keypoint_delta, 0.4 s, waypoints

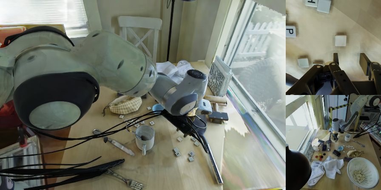R 177 673 454, 0 100 0, -64 0 77, 42. Camera 694, -1 68 73, 100 2 0

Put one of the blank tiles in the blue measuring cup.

R487492470500500498494499504
